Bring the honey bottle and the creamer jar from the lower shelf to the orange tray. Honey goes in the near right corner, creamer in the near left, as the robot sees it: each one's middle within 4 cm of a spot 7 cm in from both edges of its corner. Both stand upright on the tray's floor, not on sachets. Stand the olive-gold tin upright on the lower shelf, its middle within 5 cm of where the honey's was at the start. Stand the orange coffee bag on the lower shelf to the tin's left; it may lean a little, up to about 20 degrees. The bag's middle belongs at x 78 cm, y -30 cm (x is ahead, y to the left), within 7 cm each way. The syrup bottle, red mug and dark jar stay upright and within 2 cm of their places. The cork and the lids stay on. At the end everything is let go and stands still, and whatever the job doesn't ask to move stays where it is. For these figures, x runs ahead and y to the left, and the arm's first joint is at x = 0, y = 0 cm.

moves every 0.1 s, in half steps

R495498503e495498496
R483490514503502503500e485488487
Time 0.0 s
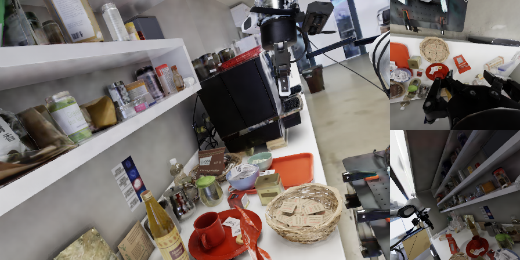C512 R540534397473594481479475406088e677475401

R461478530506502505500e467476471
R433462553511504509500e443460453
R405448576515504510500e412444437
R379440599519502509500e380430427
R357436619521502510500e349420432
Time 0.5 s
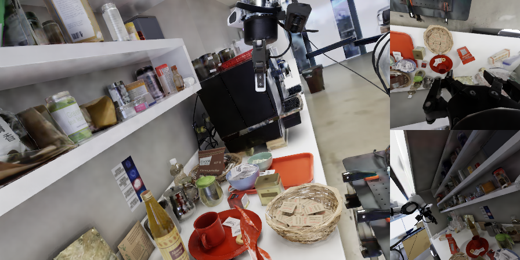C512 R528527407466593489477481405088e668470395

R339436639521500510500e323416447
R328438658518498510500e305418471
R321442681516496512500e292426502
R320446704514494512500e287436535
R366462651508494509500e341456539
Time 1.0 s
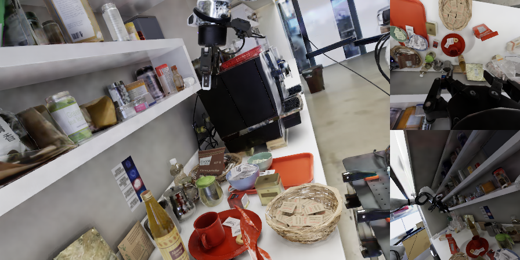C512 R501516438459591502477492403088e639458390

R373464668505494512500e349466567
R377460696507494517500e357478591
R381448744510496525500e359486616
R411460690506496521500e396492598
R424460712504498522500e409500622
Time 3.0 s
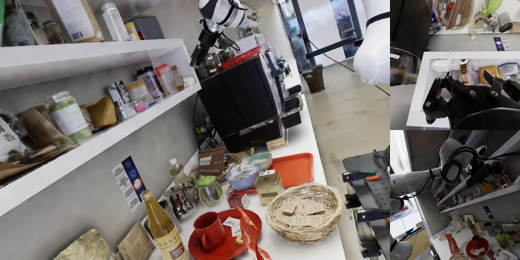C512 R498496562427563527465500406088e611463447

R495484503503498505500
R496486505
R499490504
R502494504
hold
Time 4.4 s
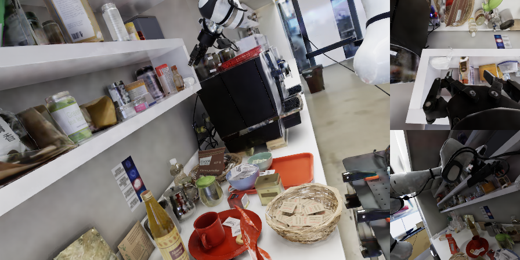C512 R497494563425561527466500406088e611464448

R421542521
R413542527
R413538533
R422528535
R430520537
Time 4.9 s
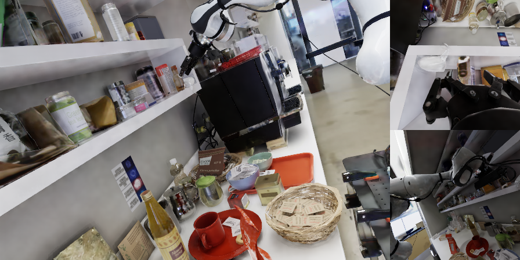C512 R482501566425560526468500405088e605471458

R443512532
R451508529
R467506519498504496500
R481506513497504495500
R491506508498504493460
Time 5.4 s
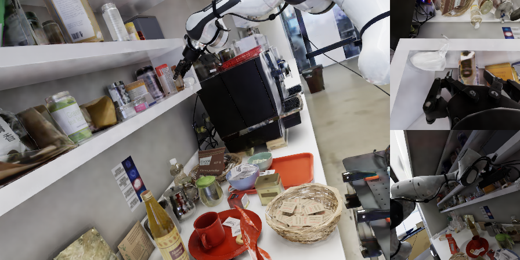C512 R475502570423559526467500405087e600477463

R497506503498504493460
R497508500497502492460
R498510499497502492460
R497508497498502493460
R497506500498502496460
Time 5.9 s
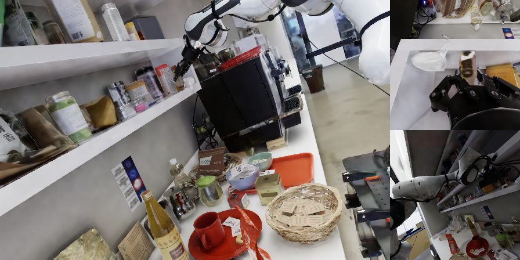C512 R474502570425561527467500406046e599478463

R512488495498502499460
R526472491498500499460
R569464475500500500460
R609460460500500500460
R652476439
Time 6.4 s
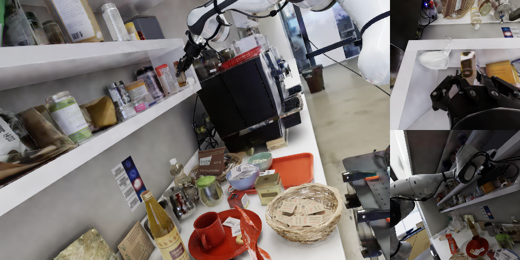C512 R481497570425560527465498406044e602475460

R680500418501494496490
R678560411504490493490
R667612409504486490490
R650656416505484488490
R636676423505484488490
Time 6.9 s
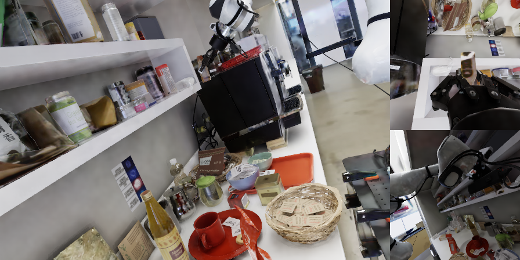C512 R508506561422559519474497403044e615462446

R630676430505484491490
R626670432507484492490
R625662436507484495490
R623656438507484495490
R623654438508482497490
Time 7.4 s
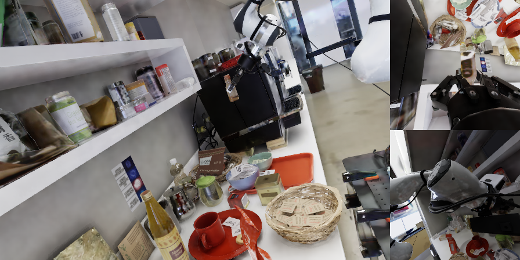C512 R529537552421561509486497401044e620460442

R623650440508482497490
R619648442507482498490
R615648444506482500490
R610648447504482501490
R608650449506482502490
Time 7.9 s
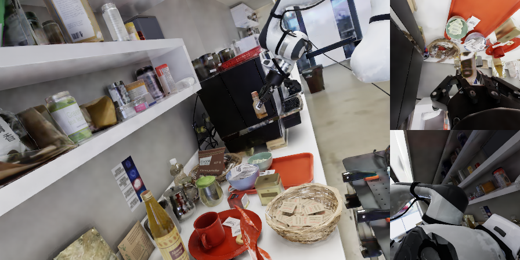C512 R550565544422562501498498400044e626462446

R600650452506480502490
R593652454504480501490
R574650461503484503490
R557650468505486504490
R534648479506492502490
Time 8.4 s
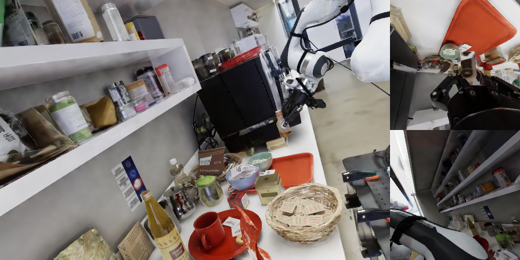C512 R566593538422562492508497400044e636471459

R518646489507496501490
R505630497507498501490
R497618503507498501490
R495592506507498501490
R496570507508498499490
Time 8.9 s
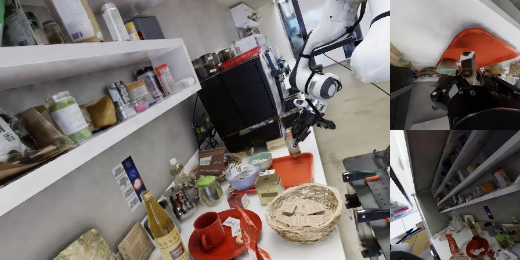C512 R567617536421561491509496400044e642485471

R498552509508498499490
R499542507508498499490
R500526506508498499490
R500514503507498498490
R500504500507500498490
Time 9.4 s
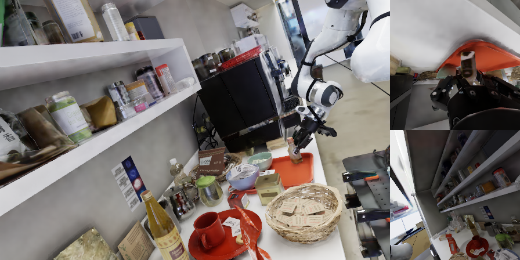C512 R567624537421560491509497400044e644491475

R501498498508500497490
R501496498508498497490
R501496496508498497490
R500494494507500498490
R500494494
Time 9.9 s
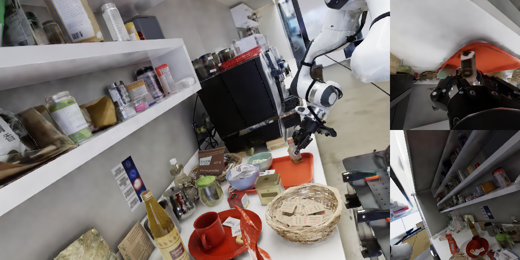C512 R567624538421561492510500400044e644492475

R499494492
R501494490
R504494490
R505494494
R505494497
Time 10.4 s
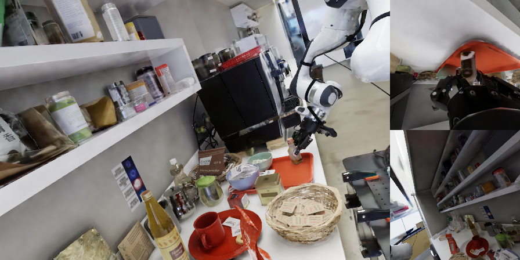C512 R567624536422562493509500400044e643491475

R503494500
R500494503
R497496503
R497498503
hold
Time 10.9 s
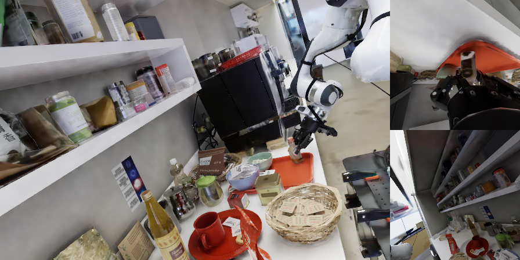C512 R567624536422562494509501400044e644490474

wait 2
R499506502
R499510502
R499512502499500502540
R499512502499500502540
R499512502499500502540
R499512502499500502537
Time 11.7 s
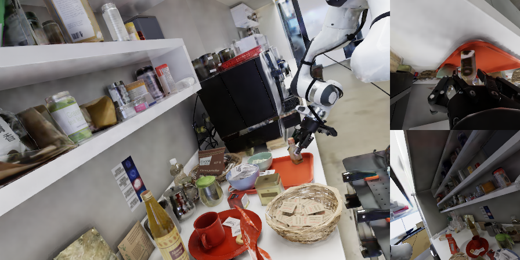C512 R567624536422562493509501400064e644490474

R514498502499500502529
R530482505499498502520
R553456506499498502511
R573430508
R573392505
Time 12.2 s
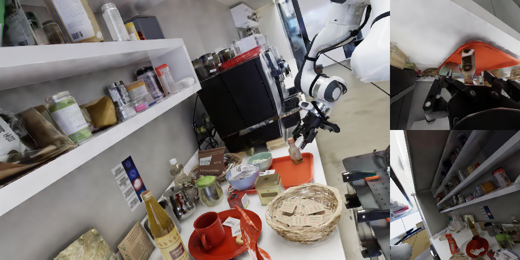C512 R573618539420560495508501400088e645487471

R562362499
R535336488495498493500
R510320479495498490500
R479318479495502490500
R456320483495506493500
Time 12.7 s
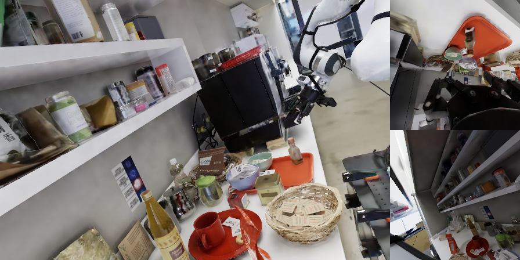C512 R576588542419558495508503400088e641471457

R430334492495512496500
R413346499496518499500
R400360505496522502500
R391366509496522505500
R389370515496524505500
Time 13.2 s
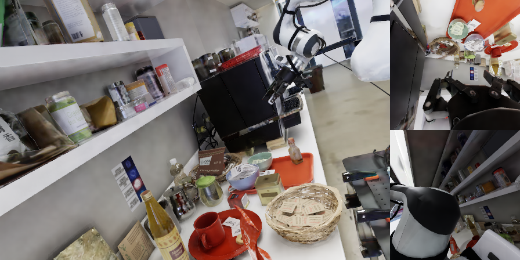C512 R559561544417555502499503400088e629461443

R387370521497524503500
R386366531497526503500
R383362536499526504500
R382358541500528506500
R381358542499528507500
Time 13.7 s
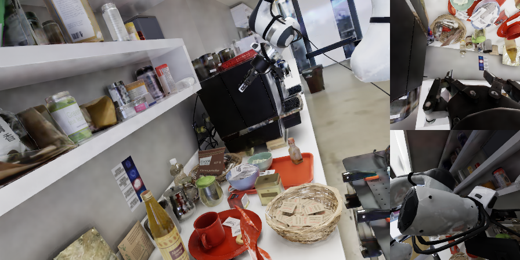C512 R534535548415551515485503401088e618457434

R381358542499528510500
R380356544499528510500
R378354545498528511500
R377354547498526511500
R377362550498524511500
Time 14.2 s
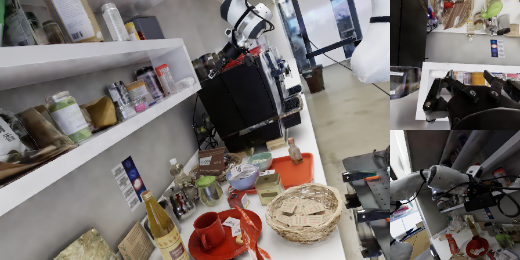C512 R511510553417547529469503405088e613457432

R376370557498522511500
R378392564497518513500
R380408568497514513500
R400436566497508513500
R418458567496506510500
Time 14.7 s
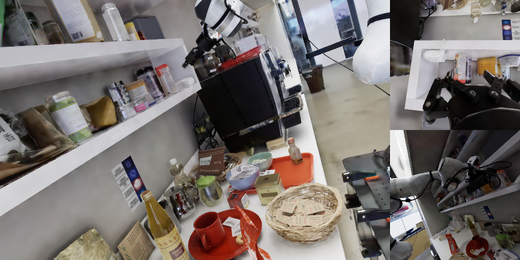C512 R489492557418544536462503408088e611461442

R449478556495504509500
R472488547496504507500
R487492536498504506500
R495492530499506504500
R496492523
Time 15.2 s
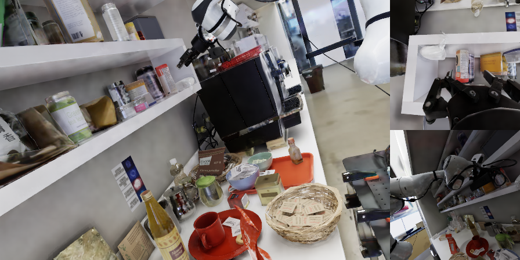C512 R485490562417543535461501408088e609464449

R496494520
R496498517
R497500513
R499502510
R502500504
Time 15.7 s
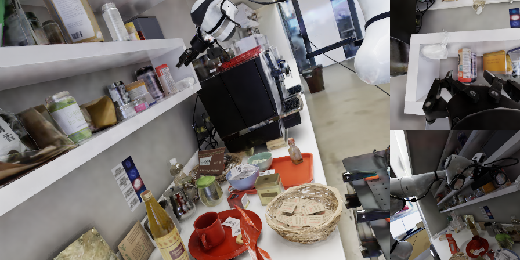C512 R484490564417542537459500409088e608465450

hold
hold
hold
hold
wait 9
R500502497
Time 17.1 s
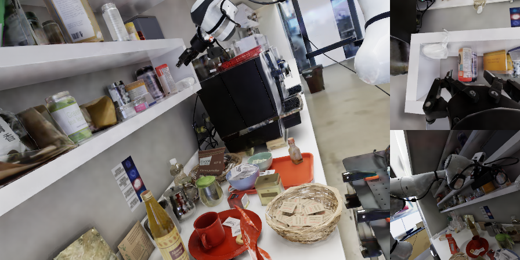C512 R485489564417542537459500409088e608466451

R500504497
R501504498
R501504498
R482510505498496499500
R463514513498492499500
R435520526498488499500
R413522539499486502500
R404520549499488504500
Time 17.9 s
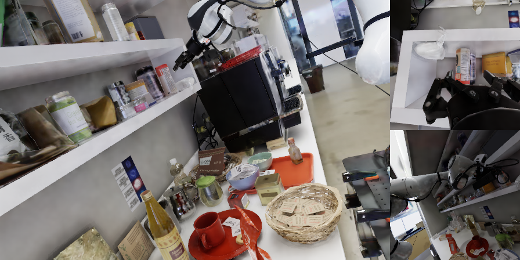C512 R479491564417544534463502407088e606468453

R402518555498490506500
R410512554498494506500
R418508551498496506500
R431504546
R440504541
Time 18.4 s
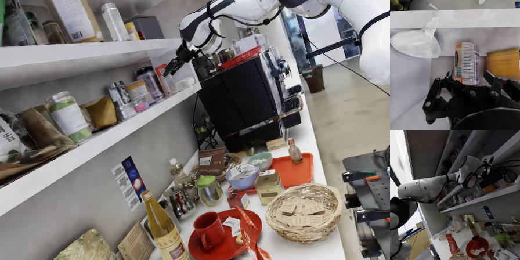C512 R465493569415543532466501406088e596478463

R458506533
R472508529
R483508522499498502460
R489510519498498499460
R491510516498500499460
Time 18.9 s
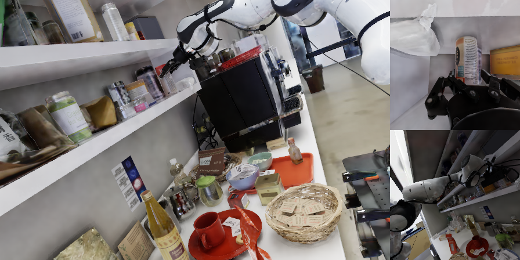C512 R461492572415542531466501406072e592483465

R490512515498500499460
R491510513500500500460
R492506509500498500460
R509490502500498500460
R525474495500500500460
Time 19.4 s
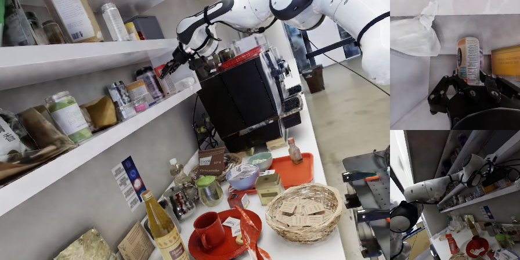C512 R460493573415542531466500406060e592484466

R571470480
R615468462
R662466439
R691472417
R704494399505500491490
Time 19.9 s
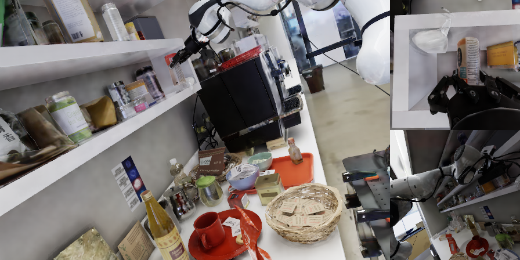C512 R479484571412537529468496405060e605474460

R705520387505500486490
R686578375504494483490
R666624374506488481490
R642664377506484481490
R624684385506482484490
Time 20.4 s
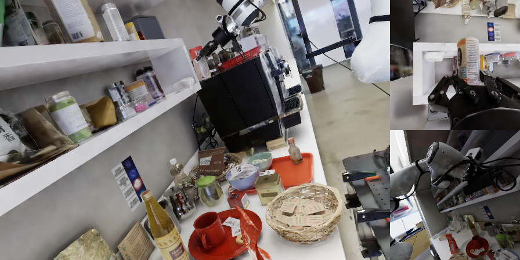C512 R507494552409538517480496402060e616458436

R614684390506480487490
R610678395508480491490
R608668398508478494490
R604660399510478495490
R602656401508476497490
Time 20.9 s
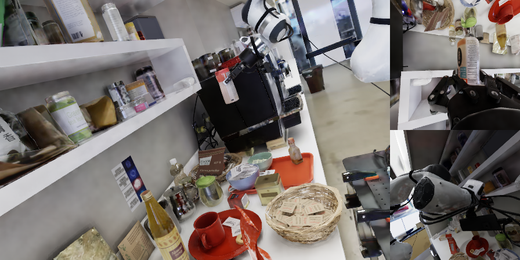C512 R524526534409541499499497400060e615456428

R599652401508476499490
R597652401507476498490
R597654401507474498490
R594654401507472498490
R593652403507470501490
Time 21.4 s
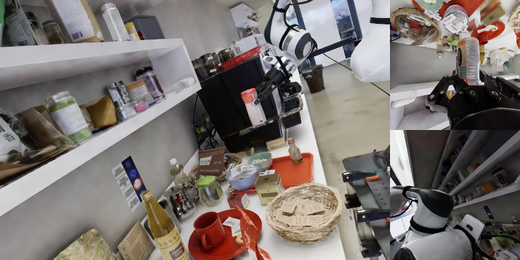C512 R541554517411543484517498401060e619457433

R586652408506472502490
R581652414505472504490
R565652429503478505490
R553656442505482504490
R532656464506490505490
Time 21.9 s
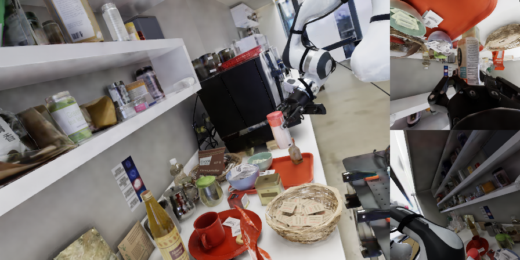C512 R554582503415543469533497406060e630464448

R518654476506494505490
R506642487505498504490
R498630496505498504490
R495600503506498502490
R492576506507498504490e542566552
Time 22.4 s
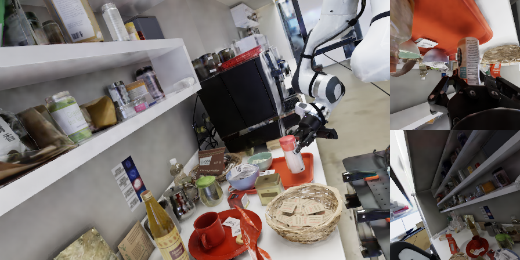C512 R556606500415542467534497406060e640477465

R493556508509500502490e538552536
R496544507507500501490
R498522506509500502490
R499506504509500502490
R500496503509502502490
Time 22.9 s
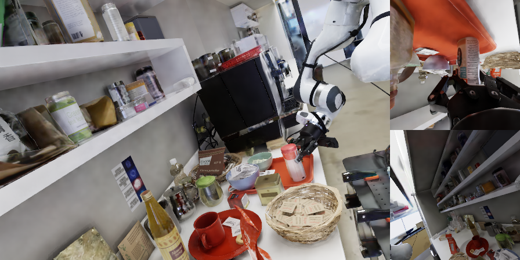C512 R555615501415541467535497406060e644486471

R503496500507502501490
R504496498507502501490
R503496500507502501490
R503496497507500501490
R502496494
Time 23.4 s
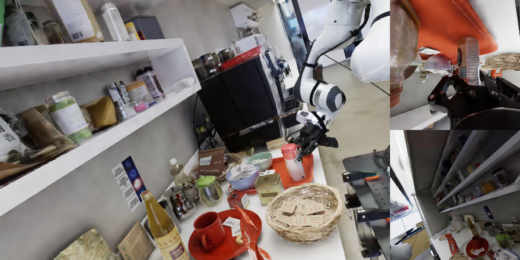C512 R555615502415542468535499406060e645486471

R501496490
R501496490
R501496493
R501496496
R501496498
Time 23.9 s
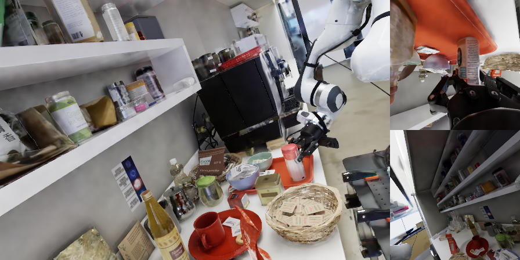C512 R555615501415542468535500406060e645486471

R502496501
R502496501
R502496501
R502496501
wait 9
R498504499
R498510499
